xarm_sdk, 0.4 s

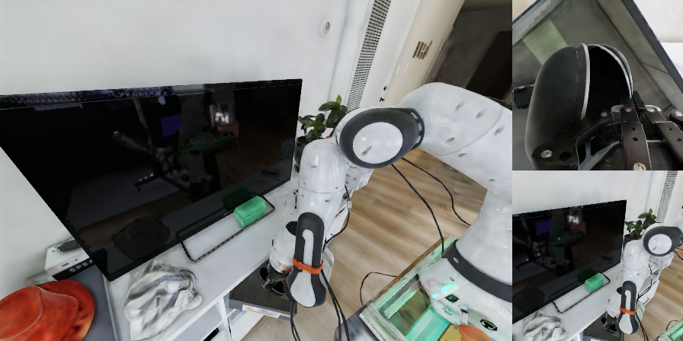R 316 362 -83, 5 20 -98, -26 95 18, 4. Camera 49 577 684, 74 -40 -54, -47 -88 2
arm.set_servo_cartesian([315.8, 361.6, -83.3, 169.7, 5.8, -165.6])
arm.set_gripper_position(39)

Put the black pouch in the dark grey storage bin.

arm.set_servo_cartesian([332.9, 375.4, -115.7, 169.9, 9.5, -165.5])
arm.set_gripper_position(0)
